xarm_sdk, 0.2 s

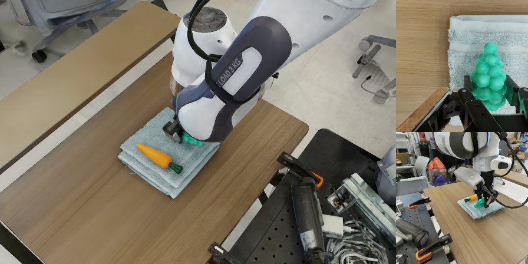R 574 -16 48, 13 3 -99, -5 100 2, 43. Camera 211 359 780, 38 -44 -81, -76 -65 0
arm.set_servo_cartesian([573.9, -16.3, 48.3, 178.8, 7.7, -177.4])
arm.set_gripper_position(404)

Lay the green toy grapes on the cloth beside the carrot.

arm.set_servo_cartesian([591.8, -16.6, 45.2, 179.4, 8.8, -176.4])
arm.set_gripper_position(30)
